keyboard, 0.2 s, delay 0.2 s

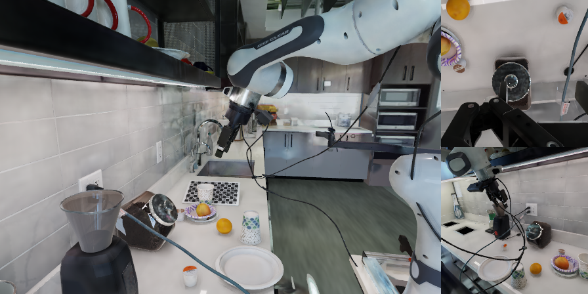R 4 189 821, -36 93 10, -27 0 -96, 77. Camera 575, 0 20 98, 100 0 0

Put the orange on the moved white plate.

> d3 f45 w34 k1 e1 l3 x1
